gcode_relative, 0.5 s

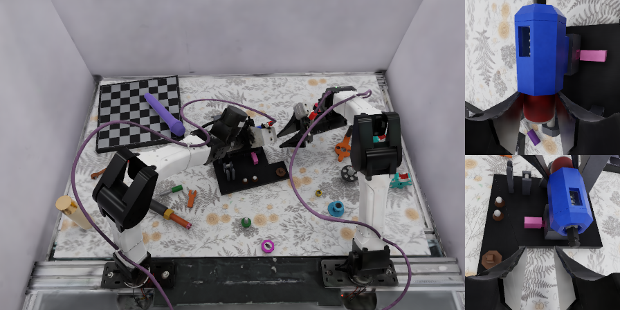R 387 -115 107, -17 96 -23, 97 21 14, 32. L 389 16 112, 57 -45 -69, -82 -22 -53, 39. Camera -181 24 963, 51 2 -86, 0 -100 -2

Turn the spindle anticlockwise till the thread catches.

T1 G91 G1 X0.1 Y0.1 Z0.3 A0.0 B0.0 C0.0 S32.0
T2 G91 G1 X-3.4 Y-3.3 Z-2.6 A5.1 B-19.3 C-1.1 S24.6
